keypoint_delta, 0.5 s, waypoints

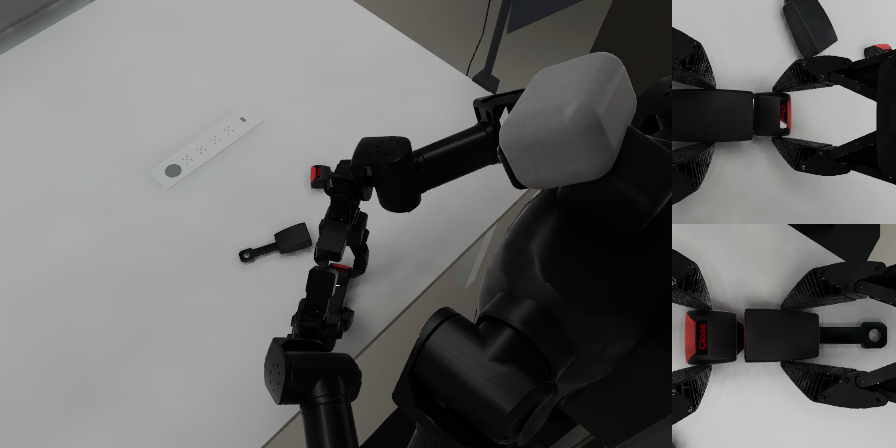R 8 1194 613, -6 98 -21, -96 0 27, 50. L -12 1195 535, 18 73 66, 96 0 -27, 49. Camera 1216, 0 85 52, 100 0 0

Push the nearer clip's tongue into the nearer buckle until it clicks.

R504500507461500510539501487 L501504499458501508543502485
